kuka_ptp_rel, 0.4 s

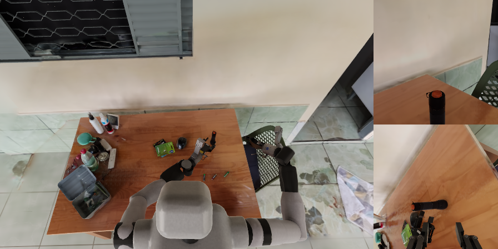R joints 5 50 12 -94 136 50 -46, 508 -347 200, 67 46 -58, -29 -55 -78, 39. L joints -36 5 67 -61 -39 -3 11, 576 -146 82, 77 -60 -21, -62 -79 0, 49. Camera -98 1 1250, 57 0 -82, -2 -100 -2

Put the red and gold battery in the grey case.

R: PTP_REL {A1 -0.08, A2 0.21, A3 -0.14, A4 -0.01, A5 0.04, A6 -0.13, A7 0.32}
R: GRIP(40.2)
L: PTP_REL {A1 -1.24, A2 2.20, A3 2.25, A4 -3.53, A5 -2.76, A6 0.86, A7 2.08}
L: GRIP(50.0)
